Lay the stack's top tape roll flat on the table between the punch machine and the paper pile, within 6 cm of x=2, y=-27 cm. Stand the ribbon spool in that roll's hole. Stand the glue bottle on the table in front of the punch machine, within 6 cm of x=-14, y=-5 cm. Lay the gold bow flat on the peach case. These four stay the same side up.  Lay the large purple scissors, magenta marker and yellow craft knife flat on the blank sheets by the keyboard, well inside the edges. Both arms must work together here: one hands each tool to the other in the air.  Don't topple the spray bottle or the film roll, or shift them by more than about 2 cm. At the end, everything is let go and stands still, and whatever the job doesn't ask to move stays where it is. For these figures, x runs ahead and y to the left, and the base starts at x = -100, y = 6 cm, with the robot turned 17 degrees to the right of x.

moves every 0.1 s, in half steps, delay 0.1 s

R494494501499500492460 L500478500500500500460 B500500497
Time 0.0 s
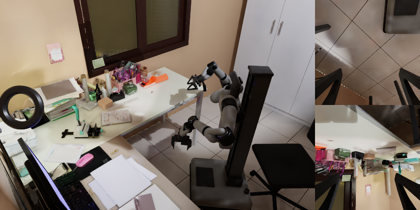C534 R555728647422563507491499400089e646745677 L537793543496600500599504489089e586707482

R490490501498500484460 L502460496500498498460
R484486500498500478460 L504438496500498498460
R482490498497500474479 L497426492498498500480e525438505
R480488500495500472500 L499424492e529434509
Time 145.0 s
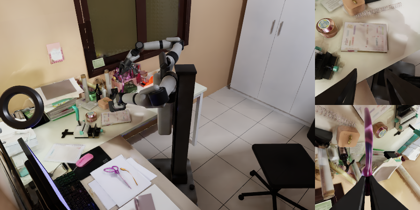C534 R424704648443579477475457413006e534653671 L430725570484571568596497526042e497650487

R465506429490474510500 L469494575514506507500
R478508453494484506500 L484502547510504502500
R480508457496484506500 L480502541508502500500
R476504453494482508500 L476500545510500502500
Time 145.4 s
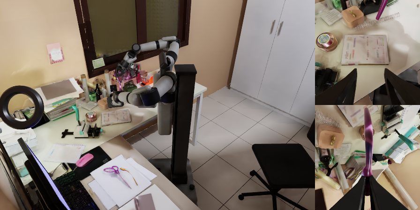C534 R419704639442574467489452413006e527651673 L426724581485567573598498522042e488651490

R476506447494480508500 L476498553510502504500
R480506459494486506500 L486504544508502502500
R481504469496488506500 L483502531508500502500
R489504480498492504500 L489500518506500500500
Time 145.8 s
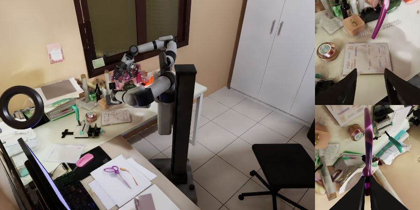C534 R415704631442570459499449414006e522651673 L422723589485563576598500520042e481653492

R491504482498494502500 L489502514
R489504480496492502500 L487502516504498500500
R489504478496492504500 L489502518
R491504482498494504500 L489504514504498500500
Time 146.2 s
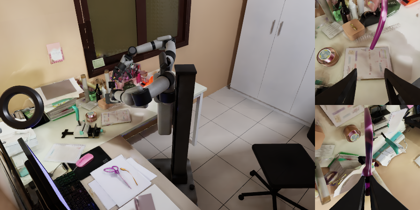C534 R414705628443569456503448415006e519650674 L421722593486562577598500518042e478654493

R493502482498494504500 L489502514
R493504480498492502500 L490502512506498500500
R493504480496492502500 L490502512
R493502482498494502500 L490504510
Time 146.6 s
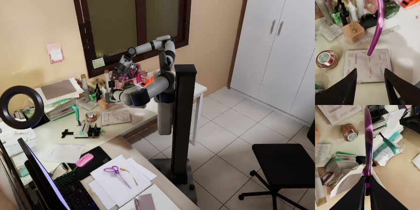C534 R413705626443568453506447415006e518650674 L420722595486560578598500518042e476655494

R492500490 L492502506
R494500494 L494504502
R496502494 L492504500
R496502496 L494504500
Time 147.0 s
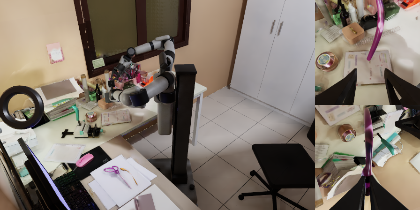C534 R412705625444568452507447416006e517650674 L420722596486560579598500517042e475655494

R496502494 L494504500
R496502496 L496502500
R498502496
hold
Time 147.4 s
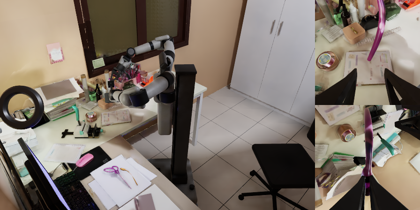C534 R412705625444567452508447416006e516650674 L419722596485560579598500519042e474656494

hold
hold
L495514520500500500495
L491528538500500500495
L494534550500502500494
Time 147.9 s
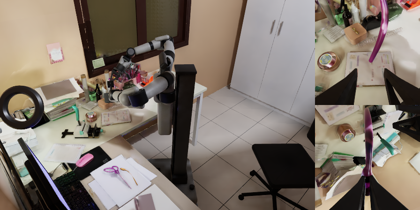C534 R412705625444567452508447416006e516650674 L418723597484559579598500520041e473656495

L498532546500502498494
L497526538500502500494
L497522528500500500494
L499518518
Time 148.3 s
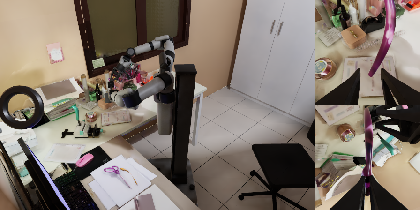C534 R412705625444567452508447416006e516650674 L417728605485559579598500519032e465661500

L499516514
L498514512
L498514512
L500512510
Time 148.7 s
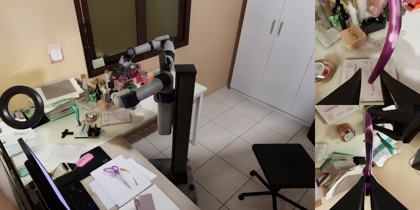C534 R412705625444567452508447416006e516650674 L416731609484559579598500519028e462664502

L500512510
L498512508
L498512508
L500508504498502500495
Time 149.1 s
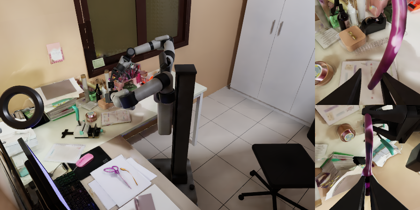C534 R412705625444567452508447416006e516650674 L416732611485559580598499520028e460665504

L500506500498502500495
L500504498498502500494
L502504498498500500494
L502504498498500500494
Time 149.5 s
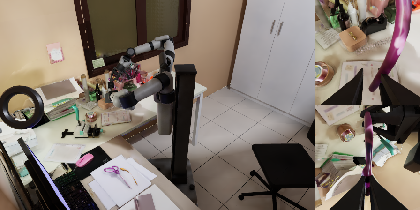C534 R412705625444567452508447416006e516650674 L415732612484558580598499520021e459665504

L504504500498502500494
L502504498498502500494
L502502500500502500494
L502502500500500500495
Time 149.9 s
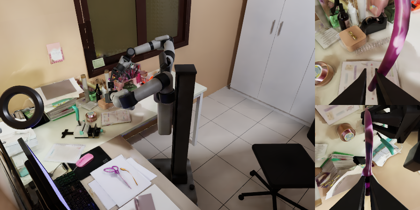C534 R412705625443567452508447416006e516650674 L415733612485559579598499520013e459665504

L502504500500500500495
L500504498500500500495
L500504498500500500507
hold
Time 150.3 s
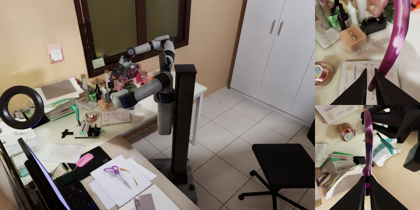C534 R412705625443567452508447416006e516650674 L415733612485559579598499519012e459665504

hold
hold
hold
R500502500500500500526
R500502500500500500526
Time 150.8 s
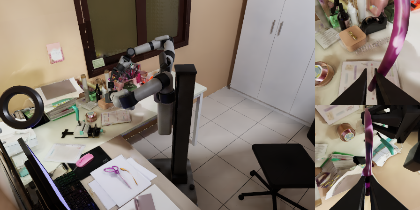C534 R412705625443567452508447416010e516650674 L415733611485559579598500519012e459665504

R500502500500500500518
hold
hold
hold
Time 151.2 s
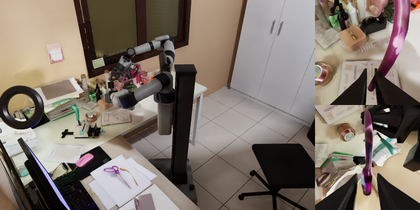C534 R412705625443567452508447416031e516650674 L415733611485559579598500519012e459666504

hold
R512486510 L488514488
R525472521 L479528477
R525472539504508502500 L488526452492496496500
R518476549508516504500 L503520430486490491500
R518488543510516500500 L509512430484490491500
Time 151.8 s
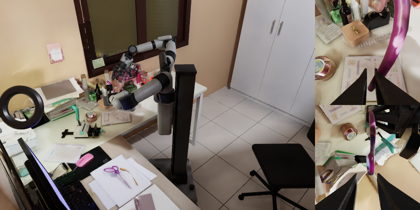C534 R415702628443568453507447415031e520650674 L413736608484560579598499520012e460667503

R507504530510516500500 L512500434484492493500
R495522526510520500500 L519498431484492491500
R489528524512522500500 L523496425482490491500
R493522518508516500500 L512496446488492494500
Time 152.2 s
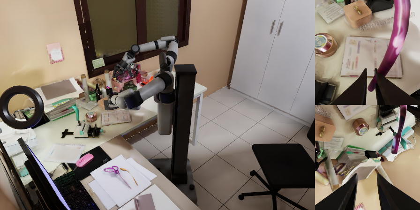C534 R415703636438571467496455411031e526651673 L417738592483570569596496527012e468660498

R491520518508514500500 L514494448488492494500
R489526526512518500500 L520498437484490491500
R489530528514522501500 L525498425482490491500e551480476
R493524518510516500500 L512496446488492494500e537490481
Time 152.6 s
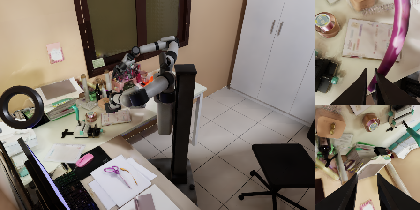C534 R413706639434572479486461409031e526652673 L420738580483578561594494534012e475655494

R493524518510514500500 L514496448490494494500
R489528524512518500500 L518498439486492493500
R491536526514522499500 L519496425484490493500
R493526516510514498500 L514500446488492496500
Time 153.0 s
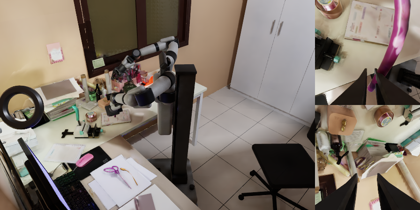C534 R411711644432573493475468409031e525652673 L423738569484583553592493540012e483653491

R492522512510512500500 L512498448490494496500
R489526520512518500500 L516502439486494493500
R491536522512520498500 L519504423484492493500
R493526514508512500500 L512500446490494498500
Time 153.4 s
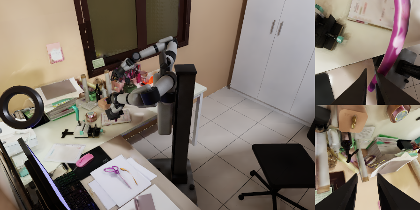C534 R409715648431573506465474410031e523652673 L426739557485588545589492545012e490650490

R491524514510514500500 L512500448492494496500
R489526518512518500500 L516504439490494494500
R491534520514520499500 L517506423486492493500
R496526512510512498500 L510502444490494498500
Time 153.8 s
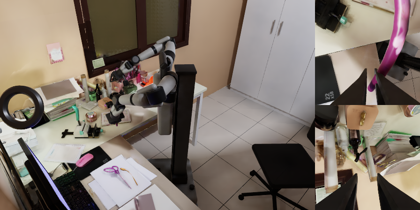C534 R407719652432571519455480413031e518652674 L429740546487592538587492548012e496649488

R491526514510512498500 L508502444492496498500
R487528522512518500500 L510508434490494496500
R487538526512520498500 L513510418488492494500
R493530520508514498500 L508504444492494498500
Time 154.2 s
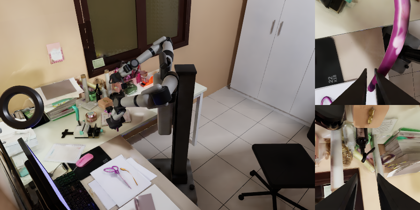C534 R405723654434570529448485416031e513652675 L431741536488594533586493551012e502649488

R485530527510516500500 L506506444494494498500e526510491
R479536537514520501500e442502494 L508510436492494498500
R476548541514520499500e430506491 L513514422492494496500
R483532523510512498500 L514514448496494494500
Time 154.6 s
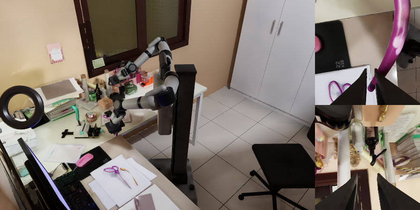C534 R402732661440567543437493423031e503653675 L432742522488596526584496554012e507649486

R469520525508512502500 L510512444494494496500
R467534539508514500500 L510514440494496498500
R466548549510516498500 L511518426494496496500
R479536531506512498500 L508510446496496498500
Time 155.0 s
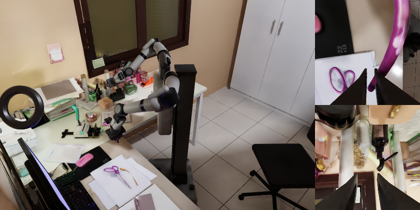C534 R397736666443564551431496427031e494654674 L435745512491597521582496557012e511650486

R483524519504508500500 L506508450496496498500
R481518519504508502500 L510514442496496498500
R479520527506508502500 L511518424494494498500
R489518518504506500500 L510514446496496496500
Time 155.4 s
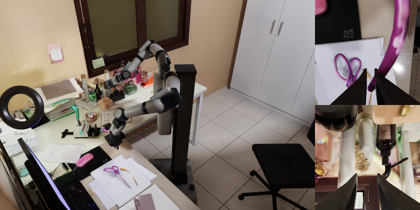C534 R392742672446562557427499432031e486658673 L436747498491598517580497559012e513651486

R496508510 L512516450496498496500
R496498506 L510516442494498496500
R498496506 L515520424494494496500
R498498506 L512516448496496496500
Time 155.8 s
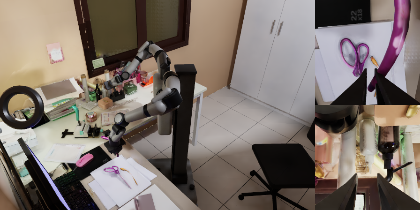C534 R392744673447562558426500433031e484659673 L437749488493599513579498561012e514651485

R498498504 L512514450496496496500
R498500504 L512516442496496496500
L515520424494496496500
L512516450496498496500
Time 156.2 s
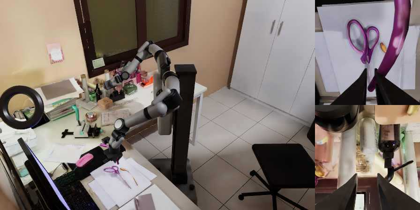C534 R391743673447562558425499433031e484659673 L439751476494599509577499563012e514652485

L512516452496496496500
L512518442496496496500
L515522424494496496500
L510516452496498496500
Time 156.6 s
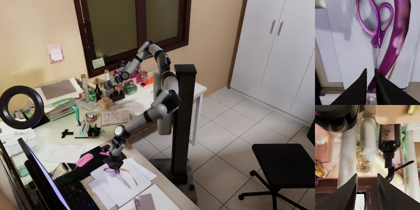C534 R391743674447562559425499433031e484659673 L441755464496600505575500566012e512653484

L506522458496498498500
L504530452496498498500
L508536442496498496500
L508550452
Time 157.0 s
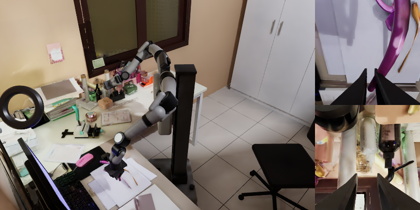C534 R391743674447562559425499434031e484659673 L444760452500600502573499568012e508655483

L501562466498500502500
L503550482e478528489
L504546490
L502548488
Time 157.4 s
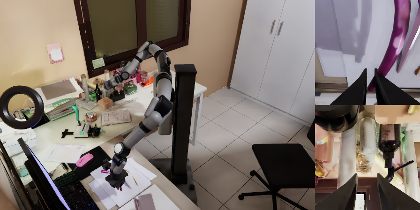C534 R391743674447562559425499433031e484659673 L445769446500600500573500568012e502660481

L506546488
L504538498
L492518506
L490506502
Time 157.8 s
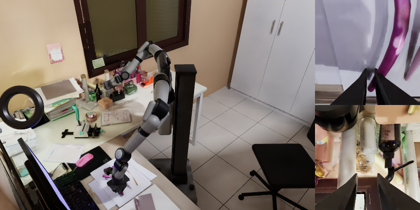C534 R391743674447562559425499433031e484659673 L447776444501600500573500568012e499663480

L492502500500500502514
L492502500500500502514
L492502500500500502510
L494502500
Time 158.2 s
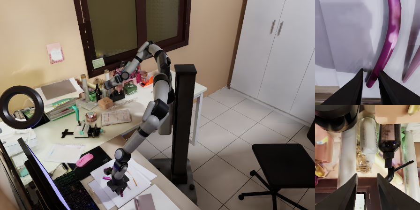C534 R391743674447562559425499433031e484659673 L446777444501600500573500568023e498664480

L496502500
L496502502
hold
L498482502
L498466502
L502450500
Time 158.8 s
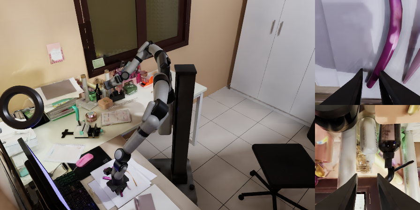C534 R391743674447562559425499433031e484659673 L445776445500600500574500568024e499663480

L504442494
L510450492
L510462496
L508472498
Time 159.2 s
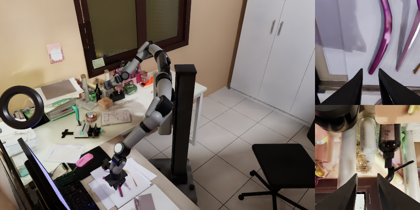C534 R391743674447562559425499433031e484659673 L444766445498600500574501568024e503659481

L510484498
L510486498
L512486498
L510484496
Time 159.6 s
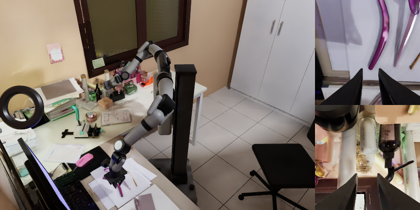C534 R391743674447562559425499433031e484659673 L444763445498600500574501568024e505658482

L510486498
L510488498
L510488498
L510488498
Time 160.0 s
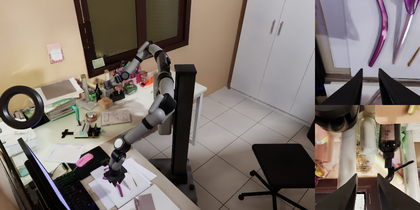C534 R391743674447562559425499433031e484659673 L444760445498600500574501568024e507657482

L510494498
L510498498
L510500498
L510500498
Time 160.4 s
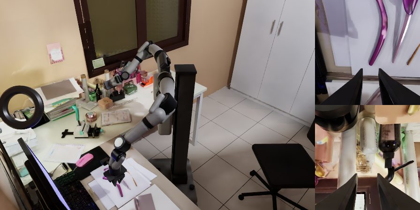C534 R391743674447562559425499433031e484659673 L444759445498600500574501568024e508656482

L510500498
L510500498
L508500498
L504502500
L502502500
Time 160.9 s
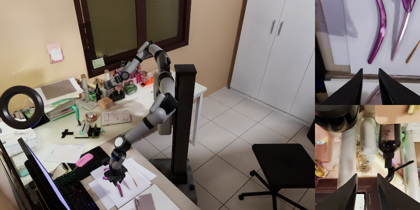C534 R391743674447562559425499433031e484659673 L445758444499600500574500568024e508656482

hold
hold
R488512510
R475522519
R467534525
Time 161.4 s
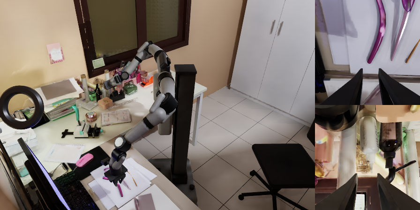C534 R390744675447561560425499434031e483660673 L445758444500600500573500568024e508656482

R469538519
R475538515
R486528507
R490524506
